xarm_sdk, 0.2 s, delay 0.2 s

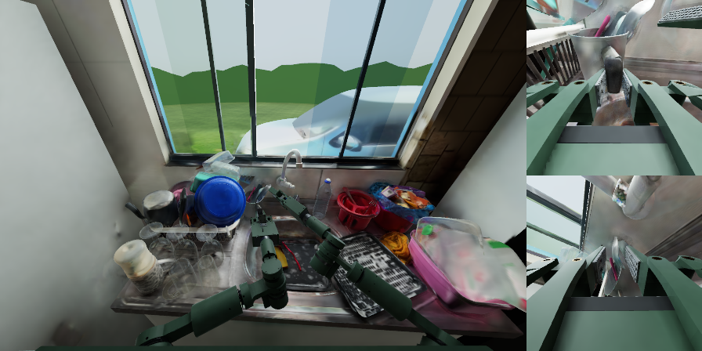R 726 -49 150, 85 51 -10, 17 -45 -88, 32. L 668 16 69, 93 11 -35, 12 -99 0, 23. Base. Camera 104 0 631, 85 0 -53, 0 -100 0
right.set_servo_cartesian([726.0, -49.0, 150.3, -96.7, -28.0, -55.7])
right.set_gripper_position(323)
left.set_servo_cartesian([667.9, 15.8, 68.6, 179.3, -69.8, 7.6])
left.set_gripper_position(231)
base.move(0.0, 0.0, 0.0)

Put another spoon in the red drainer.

right.set_servo_cartesian([745.5, -36.6, 148.2, -96.7, -28.0, -55.7])
right.set_gripper_position(339)
left.set_servo_cartesian([667.8, 15.8, 68.6, 179.3, -69.8, 7.6])
left.set_gripper_position(186)
